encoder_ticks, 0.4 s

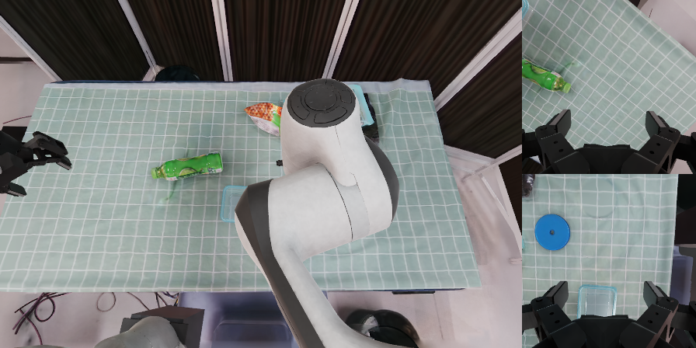R joints 7 -26 19 -147 1 121 63, 362 -91 270, 4 -12 -99, -99 -11 -2, 85. L joints -1 -39 26 -147 16 112 108, 326 425 319, 3 -2 -100, -66 75 -4, 85. Camera 170 -2 831, 37 2 -93, 9 -100 2
2132,1752,2265,380,2060,3422,2764,85,2036,1609,2348,379,2225,3324,3280,85

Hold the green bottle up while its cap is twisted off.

2151,2058,2408,623,1910,3409,2981,85,1977,1696,2483,495,2271,3298,3618,85
